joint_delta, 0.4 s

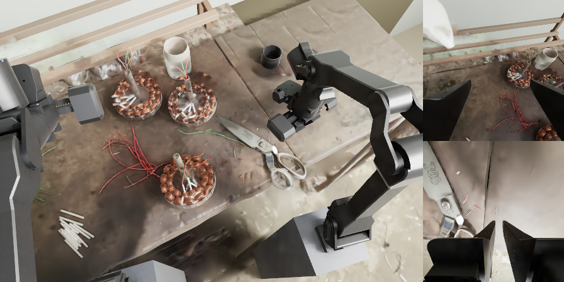R joints -3 98 63 -57 -1 -22, 283 -262 43, -4 2 -100, 33 -94 -3, 11. L joints 1 70 74 -43 0 1, 357 258 287, 78 1 -63, 0 -100 -1, 86. Camera -15 56 763, 41 -11 -91, -28 -96 0

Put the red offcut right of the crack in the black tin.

R508492481514503505501
